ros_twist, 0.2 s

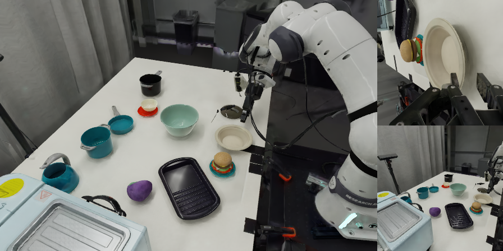R 335 -366 56, 18 83 -52, -10 -51 -85, 31. Camera 327 517 751, 21 -73 -65, -96 -28 0

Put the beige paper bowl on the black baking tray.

twist: {linear: {x: 0.019, y: 0.065, z: -0.040}, angular: {x: 0.00, y: 0.00, z: 0.00}}
gripper: {position: 0.030}
